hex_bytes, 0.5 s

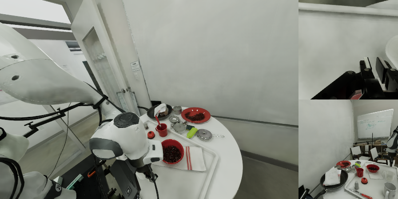R -125 464 216, -6 100 4, -71 -7 70, 12. Camera 592, -10 38 92, 97 25 0

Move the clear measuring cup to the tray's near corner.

7CAB297EA8DC7F884287B
